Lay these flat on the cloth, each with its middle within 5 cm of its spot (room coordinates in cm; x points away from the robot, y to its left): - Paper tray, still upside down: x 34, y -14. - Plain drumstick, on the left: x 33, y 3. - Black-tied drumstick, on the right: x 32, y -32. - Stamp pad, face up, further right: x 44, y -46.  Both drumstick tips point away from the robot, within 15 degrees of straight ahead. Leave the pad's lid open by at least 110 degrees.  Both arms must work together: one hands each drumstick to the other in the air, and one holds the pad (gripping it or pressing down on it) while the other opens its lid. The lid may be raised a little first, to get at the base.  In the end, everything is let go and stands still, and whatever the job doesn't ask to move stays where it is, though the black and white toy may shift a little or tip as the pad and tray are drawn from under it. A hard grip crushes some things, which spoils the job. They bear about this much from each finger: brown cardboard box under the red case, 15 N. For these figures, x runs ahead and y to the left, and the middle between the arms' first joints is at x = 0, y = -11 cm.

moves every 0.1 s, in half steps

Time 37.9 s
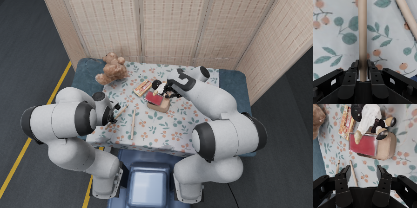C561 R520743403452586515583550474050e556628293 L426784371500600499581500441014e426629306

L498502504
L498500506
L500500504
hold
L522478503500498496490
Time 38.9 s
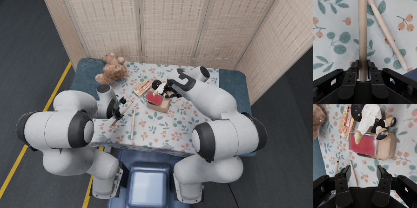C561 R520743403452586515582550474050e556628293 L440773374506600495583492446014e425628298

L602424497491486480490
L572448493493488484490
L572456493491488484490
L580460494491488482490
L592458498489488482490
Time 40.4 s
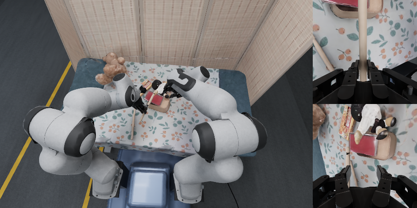C561 R520743403452586515582550474050e556628293 L484758377534593487586464464014e428628298

L578492504491488484490
L578490506491488484490
L570492507491490486490
L554492506493494488490
L544494504496494490490
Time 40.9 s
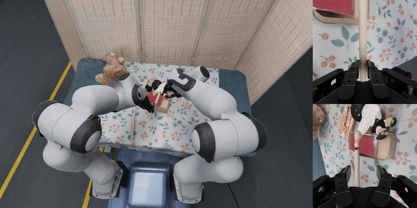C561 R520743403452586515582550474050e556628293 L496757378541590486585456470014e432628302

L538494502496494490490
L536494502496496490490
L532494503498496492490
L530494503498498492490
L530494501498498492490
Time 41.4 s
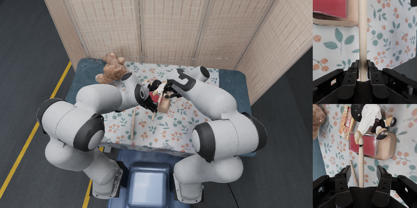C561 R520743403452586515582550474050e556628293 L501757379544588486584453473014e434629303

L528494501498498492490
L526494501498498492490
L520494501498498492490
L514494499500500494490
L510494500
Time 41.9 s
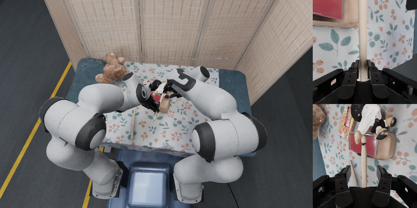C561 R520743403452586515582550474050e556628293 L503756379546588485584452475014e436629304

L510494500
L508494500
L508494498
L506496498
L504496498
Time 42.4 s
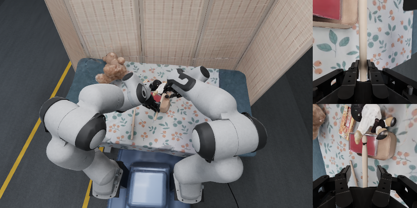C561 R520743403452586515582550474050e556628293 L504756379547587486583451475014e436629304

hold
hold
hold
hold
R488522503500500500495
R480540505500500500495
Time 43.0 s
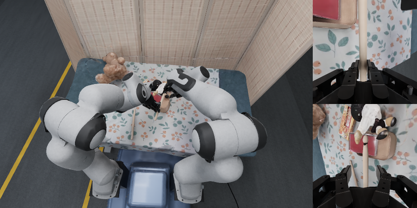C561 R520744403452587514583550474047e556628294 L505756379548587485583450474014e436629304

R476550507
R474556511
R477552515
R479546517
R485536519506498500500
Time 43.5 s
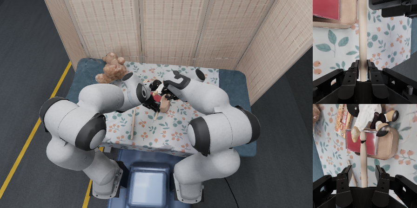C561 R516751402452587512582549472045e553629299 L505756379548587485583450474014e436629304

R487530519508498500500
R489526519508498500500
R489526517508498500500
R491522514506498500500
R491520514506500500500
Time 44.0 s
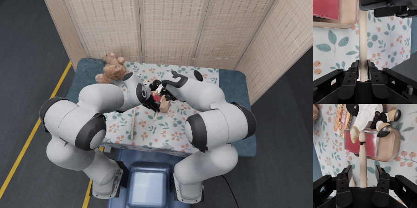C561 R515754403452587512583549473045e551629303 L504756379548587485583450474014e436629304

R491520514506500500500
R491518514508500500500
R493518512508498500500
R495516512508498500500
R496514510506498500500
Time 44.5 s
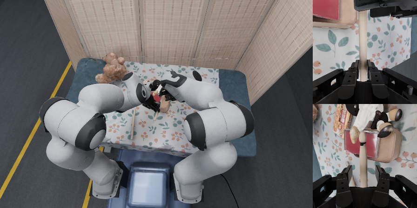C561 R514756403452587512583549473045e550630304 L505756379548587485583450474014e436629304

R497512512506500500500
R497510512506500500500
R496510510506500500460
R496510510506500500460
R498510508506500500460
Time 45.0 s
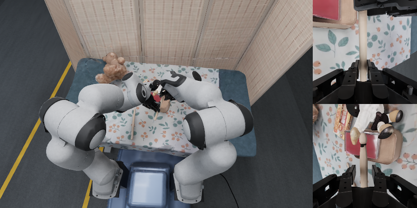C561 R514756404452587513583550473027e550630305 L505756379548587485583450474014e436629304

R500508506504498500468
R500504504502498500478
R502500502502500500485
R504500502500500500485
R504500502500500500485
R504500502
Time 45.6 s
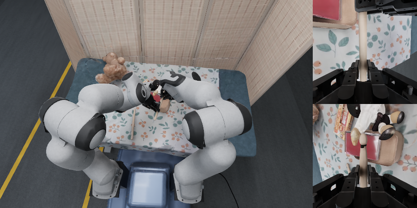C561 R513757405452587514583550475015e549630306 L504756379548587485583450474014e436629304

R504500502
R504500502
R504500502
R504500502
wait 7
L500502498500500500533
L500502498500500500533
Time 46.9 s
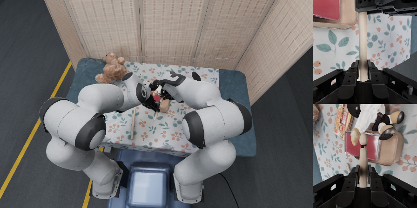C561 R513757405452587514583550475015e549630306 L504756379548587485583450474019e436629304

L500502498500500500533
L498502500500498500523
R496498496 L496502502500498500514
R494496496 L496500502500498500505
R494496496 L496500504
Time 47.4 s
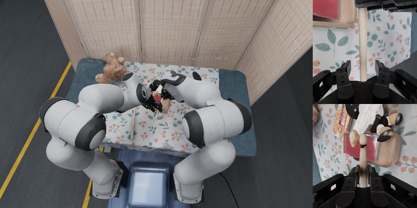C561 R514757405452587515583550475015e549630306 L505756378548587485583450474047e436629304

R494496496 L498500504
R494496494 L498500504
R496496494 L498500504
R496496496
R498496496
R500498496
R523512481498496490490 L488476505
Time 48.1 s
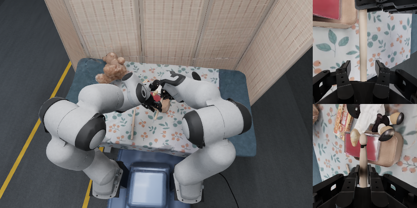C561 R514757405452587514583550475015e549630306 L504756379548587485583450475048e435629304

R545528466497492480490 L474452509
R548530464495492478490 L472448507
R562536457495492474490 L448448506498498502500
R570540453497490470490 L428454503498496504500
R576540451497490468490 L416462500496496506500
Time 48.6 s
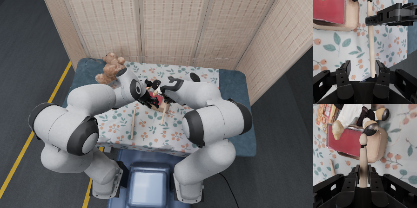C561 R522764399464593508591537482015e550630306 L498747382549586487583449475048e430628299

R576540447497490468490 L408484496496494508490
R576540447497490468490 L404504492496492510490
R576538447497488468490 L401522488497490512493
R558526461499494476490 L427522487496494510500
R554526463499494476490 L427522489498494510500
